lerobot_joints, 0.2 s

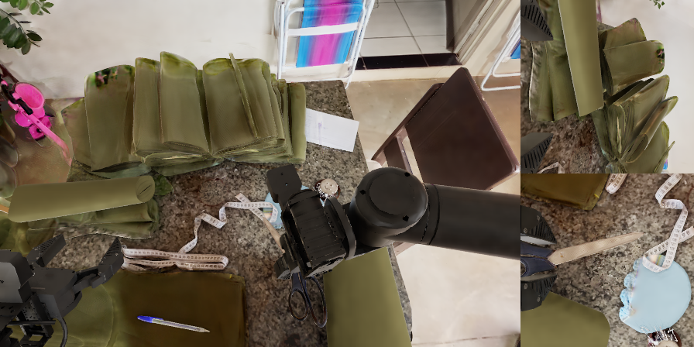R joints -95 -63 102 -133 -165 30 -77, 287 -174 134, -1 0 -100, 23 -97 0, 40. L joints 29 16 19 -161 32 70 6, 384 241 142, 83 -10 -55, -13 -99 -2, 108. Camera 159 -82 754, 49 -5 -87, -8 -100 1
{"right_j1.pos": -94.5, "right_j2.pos": -63.2, "right_j3.pos": 102.3, "right_j4.pos": -132.5, "right_j5.pos": -164.8, "right_j6.pos": 30.1, "right_j7.pos": -76.6, "right_grip.pos": 37, "left_j1.pos": 28.7, "left_j2.pos": 15.8, "left_j3.pos": 19.3, "left_j4.pos": -161.2, "left_j5.pos": 32.0, "left_j6.pos": 70.2, "left_j7.pos": 5.8, "left_grip.pos": 100}

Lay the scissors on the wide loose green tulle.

{"right_j1.pos": -95.0, "right_j2.pos": -70.1, "right_j3.pos": 102.7, "right_j4.pos": -136.0, "right_j5.pos": -165.0, "right_j6.pos": 28.2, "right_j7.pos": -77.4, "right_grip.pos": 0, "left_j1.pos": 28.7, "left_j2.pos": 15.8, "left_j3.pos": 19.3, "left_j4.pos": -161.2, "left_j5.pos": 32.0, "left_j6.pos": 70.2, "left_j7.pos": 5.8, "left_grip.pos": 100}
